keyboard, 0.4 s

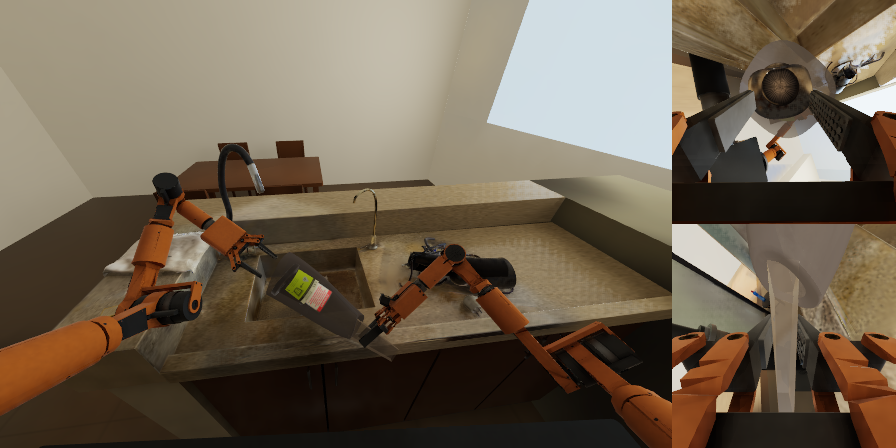R 73 572 307, -74 55 -39, 6 63 77, 21. L -201 452 452, 81 50 -31, 49 -29 82, 59. Base. Camera 792, 0 56 83, 100 1 0

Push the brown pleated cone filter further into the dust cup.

R> x21 L> a3 f6 w2 k9 q3 l3 z6
